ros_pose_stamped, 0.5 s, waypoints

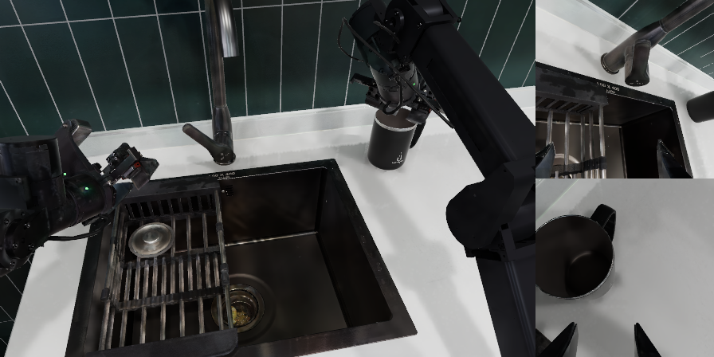R 515 -324 169, 37 -49 -79, -79 -62 1, 36. L 461 137 145, 76 -51 -41, -11 -72 69, 67. Camera -23 23 559, 72 -13 -68, -18 -98 0
right_pose: {position: {x: 0.5150, y: -0.3235, z: 0.1687}, orientation: {x: 0.853, y: -0.412, z: 0.287, w: 0.146}}
right_gripper: {position: 0.0356}
left_pose: {position: {x: 0.4611, y: 0.1370, z: 0.1454}, orientation: {x: 0.832, y: 0.109, z: 0.409, w: 0.359}}
left_gripper: {position: 0.0674}

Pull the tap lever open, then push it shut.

right_pose: {position: {x: 0.5157, y: -0.3238, z: 0.1669}, orientation: {x: 0.852, y: -0.413, z: 0.287, w: 0.147}}
right_gripper: {position: 0.0364}
left_pose: {position: {x: 0.4610, y: 0.1370, z: 0.1452}, orientation: {x: 0.832, y: 0.109, z: 0.409, w: 0.359}}
left_gripper: {position: 0.0683}
